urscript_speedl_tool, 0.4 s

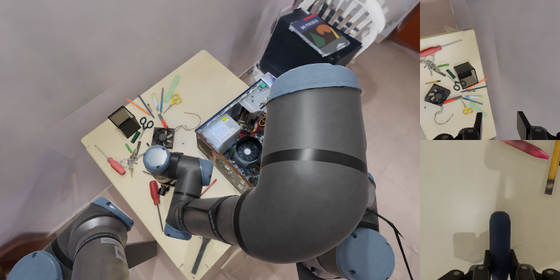R -131 871 185, -1 100 0, -36 0 -93, 22. L -431 349 274, 0 88 47, -53 -40 75, 42. Camera 886, 3 92 39, 100 -3 0

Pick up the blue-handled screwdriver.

speedl(in_tool([-0.019, 0.004, -0.162, 0.00, 0.00, 0.00]), a=5) # right
rq_move(254) # right
speedl(in_tool([0.000, 0.000, 0.000, 0.00, 0.00, 0.00]), a=5) # left
rq_move(133) # left
